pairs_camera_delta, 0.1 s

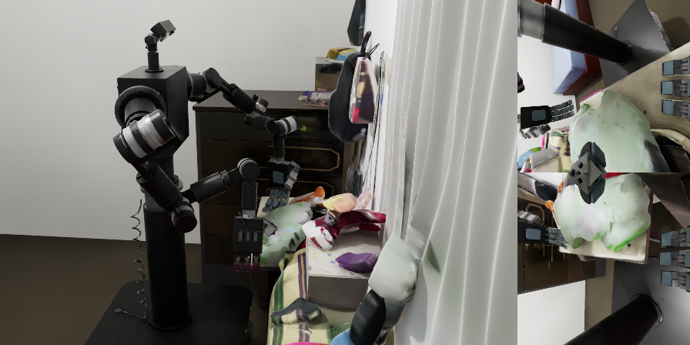R 8 248 1902, 11 -9 99, 65 -75 -14, 114, tips -112 -40 144, -161 -173 131, -136 -195 131, -109 -214 123. L 91 106 2286, -33 51 -79, -52 60 61, 114, tips -112 42 144, -161 175 130, -136 197 129, -109 216 121. Camera 1006, 0 -94 -34

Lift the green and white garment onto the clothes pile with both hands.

R: position x=+2 y=+3 z=+2 rotation rx=+0.5 ry=-0.4 rz=+0.1 thumb thumb_x=+0 thumb_y=+0 thumb_z=+0 index index_x=+0 index_y=+0 index_z=+0 ring ring_x=+0 ring_y=+0 ring_z=+0 | L: position x=-3 y=+10 z=-9 rotation rx=+1.0 ry=+4.5 rz=+1.3 thumb thumb_x=+0 thumb_y=+0 thumb_z=+0 index index_x=+1 index_y=-1 index_z=+0 middle middle_x=+0 middle_y=+0 middle_z=+0 ring ring_x=+1 ring_y=-1 ring_z=+0
